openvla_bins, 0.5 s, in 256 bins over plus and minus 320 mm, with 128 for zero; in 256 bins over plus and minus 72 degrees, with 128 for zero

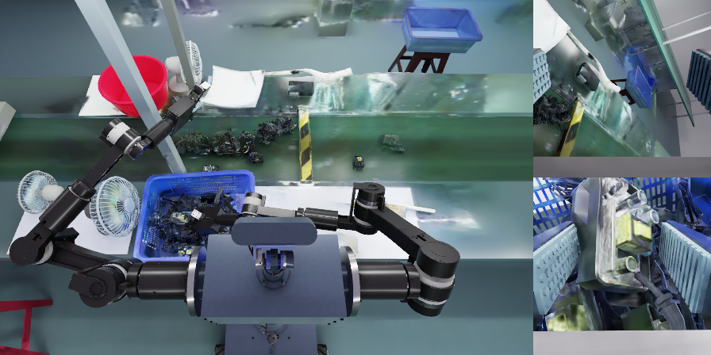R -340 169 1213, -81 7 58, 32 -78 54, 51. L -219 -291 1046, 36 -63 69, 46 -52 -71, 82. Camera 1266, -1 -49 -87

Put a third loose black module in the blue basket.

128 129 128 128 127 128 222 128 128 128 128 128 128 255
